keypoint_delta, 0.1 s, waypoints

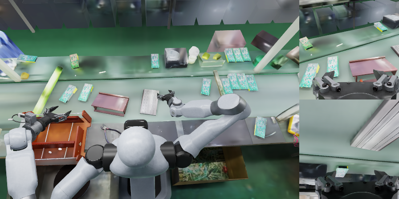R 113 1107 670, -25 58 77, -95 -1 -30, 90. L -505 921 434, 27 57 77, 94 0 -33, 90. Camera 1247, 1 88 48, 100 -1 0

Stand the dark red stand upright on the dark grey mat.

R492506498493488508504519486
